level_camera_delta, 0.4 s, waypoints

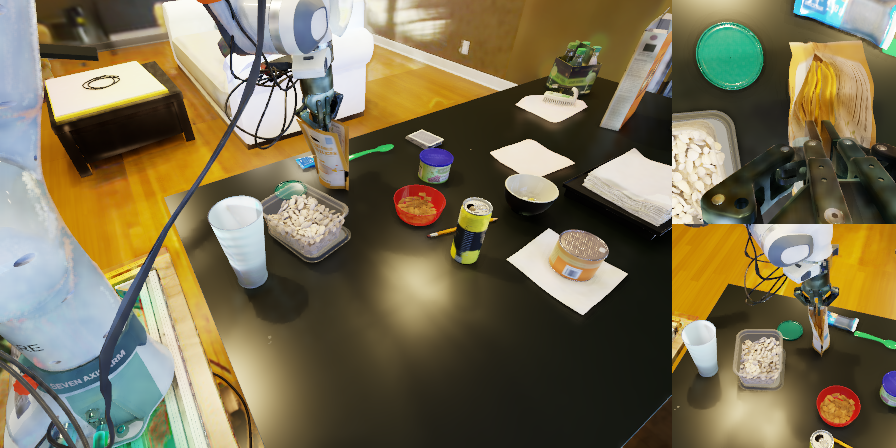R -43 413 811, 6 100 6, 75 -8 66, 9. Camera 568, -2 66 75, 100 3 0

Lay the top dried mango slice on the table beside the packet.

R505503502501500498491
